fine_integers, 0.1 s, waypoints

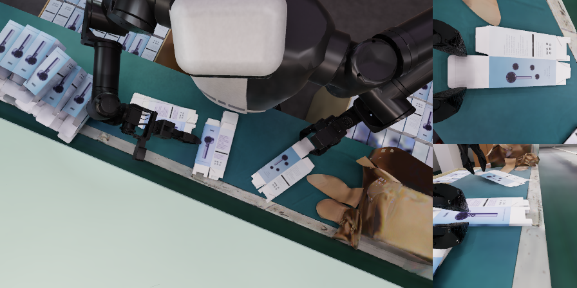R 170 -75 28, -11 82 -55, 7 -55 -83, 16. L 28 305 28, 29 -19 -94, -54 -84 0, 51. Camera 322 58 1015, -17 -6 -98, -38 93 0
17020,-7507,2830,-21555,-1397,839,1604,2849,30480,2761,28737,-8378,5177,5088

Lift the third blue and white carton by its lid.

16876,-7364,4431,-21224,-1514,814,1604,5485,33027,2803,25683,-14167,4655,4634
